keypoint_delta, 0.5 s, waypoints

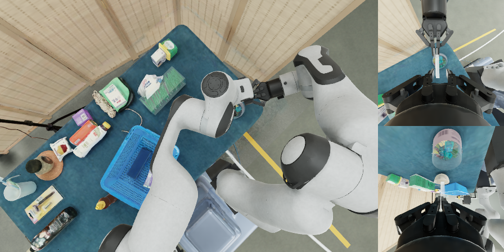R 249 817 210, -87 45 -21, 25 3 -97, 3. L 177 760 174, 34 94 7, 23 -1 -97, 35. Camera 1016, 0 99 10, 100 0 0

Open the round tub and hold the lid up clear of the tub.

R499497489508511495506510503 L516539506498502499494501508
